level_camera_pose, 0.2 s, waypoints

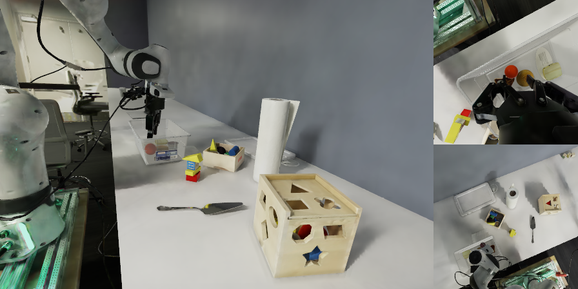R -260 258 880, -13 99 1, -1 -1 100, 61. Camera 350, 1 31 95, 100 -5 0
R435564470487599501499499600061

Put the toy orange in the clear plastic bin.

R435548468488599500500500600060
